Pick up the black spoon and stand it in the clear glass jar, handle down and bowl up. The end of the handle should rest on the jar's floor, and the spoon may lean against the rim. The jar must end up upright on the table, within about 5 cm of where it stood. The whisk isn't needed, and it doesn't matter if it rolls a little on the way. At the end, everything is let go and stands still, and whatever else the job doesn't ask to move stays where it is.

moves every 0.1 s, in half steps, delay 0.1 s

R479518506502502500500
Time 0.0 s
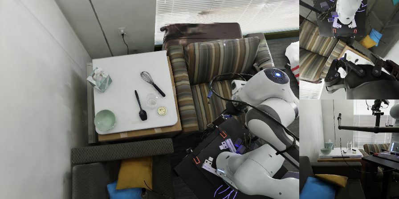C574 R582710285484597479426475437087e657648199

R459536511506506500500
R436552517508508499500
R422562516510510499500
R416566517510512499500
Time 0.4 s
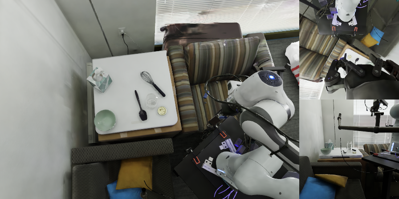C574 R578715287484597483425477438087e656647200

R435548513508510501500
R437548513506510500500
R433548514508512501500
R424554518510514501500
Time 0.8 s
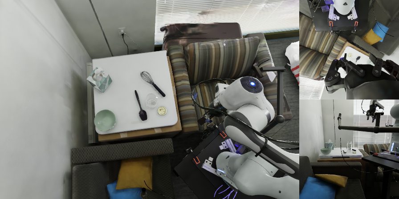C574 R567724290484598488423480440087e651643205

R439544513506510500500
R437548513506510500500
R432550516508512501500
R424558518510512501500
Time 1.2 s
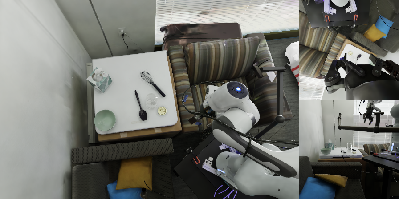C574 R559731292484599493420483442087e646639209

R439546511506510500500
R437550511506510500500
R432552516508512503500
R424558518510512503500
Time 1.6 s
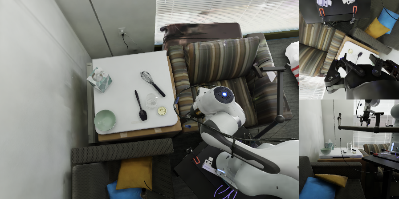C574 R550739294485599498418486445087e639636215

R439548511506510500500
R437552511506510500500
R432552516506512500500
R422558520508512503500
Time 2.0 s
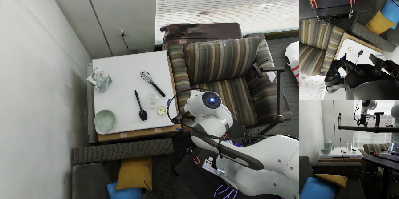C574 R542747296485599503416489447087e631633221

R436544517506510500500
R432548518506510500500
R430550524508510501500
R421558528510512499500
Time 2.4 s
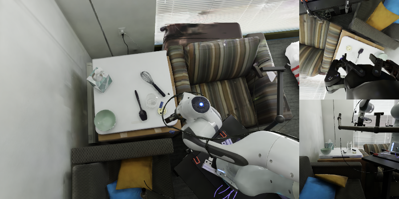C574 R534754297484599507414490450087e623632227

R438548523508508499500
R436552527508508499500
R435554533510510499500
R429560536512512499500
